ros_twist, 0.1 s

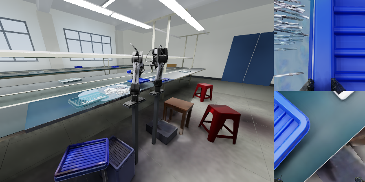R 214 -377 244, 38 -34 -86, -67 -74 0, 50. L 344 -130 98, 63 11 -76, 12 -99 -4, 14. Camera -543 710 371, 66 -68 -32, -71 -70 0

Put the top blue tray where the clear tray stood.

right_twist: {linear: {x: 0.000, y: 0.000, z: 0.000}, angular: {x: 0.00, y: 0.00, z: 0.00}}
right_gripper: {position: 0.050}
left_twist: {linear: {x: 0.008, y: -0.046, z: -0.113}, angular: {x: 0.00, y: -0.01, z: -0.12}}
left_gripper: {position: 0.000}
